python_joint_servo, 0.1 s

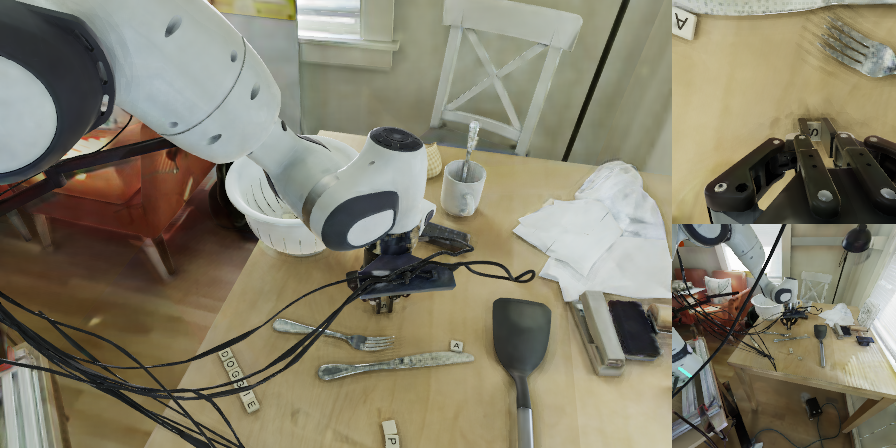R joints 3 40 -1 -107 0 146 -62, 630 13 13, -1 0 -100, -91 42 1, 17. Camera 318 -369 680, 36 63 -69, 85 -53 -3
arm.servo_j([0.044, 0.704, -0.026, -1.859, -0.004, 2.548, -1.090])
arm.gripper.move(0.017)

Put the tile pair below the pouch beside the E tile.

arm.servo_j([0.042, 0.687, -0.024, -1.867, -0.001, 2.538, -1.091])
arm.gripper.move(0.000)
